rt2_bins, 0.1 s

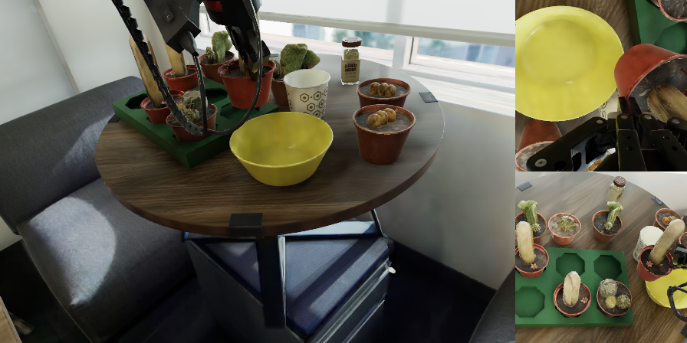R 597 -168 172, 35 17 -92, 35 89 30, 5. Camera 229 -578 379, 52 62 -59, 71 -70 -11

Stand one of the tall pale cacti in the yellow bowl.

0 126 118 124 128 128 137 255
